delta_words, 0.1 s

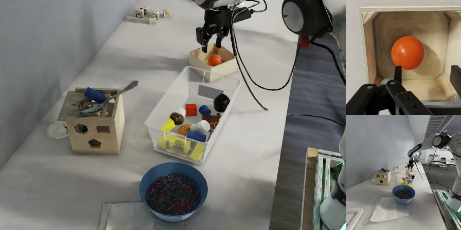R 143 801 1262, -3 100 1, -84 -2 -55, 59. Camera 893, 0 67 74, 100 0 0

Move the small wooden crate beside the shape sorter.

R left 29 up 9 near 27 tipright 2 close 25
